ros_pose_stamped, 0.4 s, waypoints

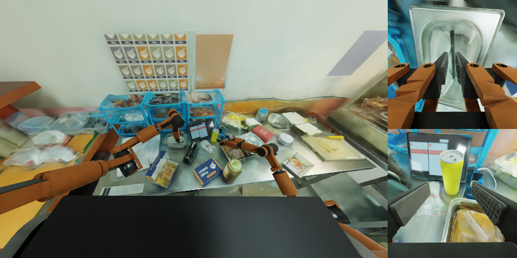R 581 -215 112, 71 41 -57, 50 -87 0, 71. L 587 120 77, 19 1 -98, -98 -7 -19, 13. Base. Camera 56 -1 770, 69 0 -73, 0 -100 1
right_pose: {position: {x: 0.5810, y: -0.2147, z: 0.1115}, orientation: {x: -0.856, y: -0.227, z: -0.448, w: 0.119}}
right_gripper: {position: 0.0709}
left_pose: {position: {x: 0.5873, y: 0.1198, z: 0.0769}, orientation: {x: -0.727, y: 0.680, z: -0.067, w: 0.068}}
left_gripper: {position: 0.0130}
base: {forward: 0.0000, left: 0.0000, turn_left: 0.000}

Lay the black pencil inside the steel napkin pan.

right_pose: {position: {x: 0.5810, y: -0.2149, z: 0.1115}, orientation: {x: -0.856, y: -0.227, z: -0.448, w: 0.120}}
right_gripper: {position: 0.0726}
left_pose: {position: {x: 0.5775, y: 0.1205, z: 0.0982}, orientation: {x: -0.727, y: 0.681, z: -0.063, w: 0.067}}
left_gripper: {position: 0.0158}
base: {forward: 0.0000, left: 0.0000, turn_left: 0.001}
